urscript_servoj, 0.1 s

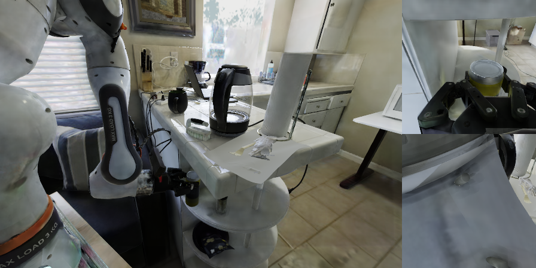R joints 31 41 -11 -153 -131 102 16, 440 -69 144, 83 -51 -24, -53 -85 -1, 57. Camera 26 -379 579, 75 51 -42, 57 -82 2
servoj([0.5415, 0.7215, -0.1924, -2.6669, -2.2825, 1.7771, 0.2853])
rq_move(89)

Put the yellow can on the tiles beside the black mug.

servoj([0.6388, 0.5436, -0.0872, -2.7830, -2.0325, 1.7663, 0.1896])
rq_move(206)
